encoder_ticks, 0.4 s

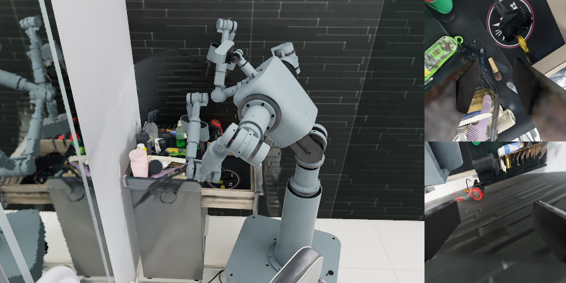R joints -157 -106 -70 -116 123 -149 35, 385 -392 354, 32 -1 -95, 95 2 32, 88. L joints -162 -112 154 -93 -24 116 31, 349 -54 113, -7 -14 -99, -94 33 2, 42. Camera -267 1395 1233, 29 -77 -56, -94 -35 0
266,837,1247,733,3448,358,2449,88,206,770,3800,992,1779,3370,2404,42

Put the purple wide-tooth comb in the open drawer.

266,837,1247,733,3448,358,2449,87,179,803,3788,986,1817,3426,2566,42
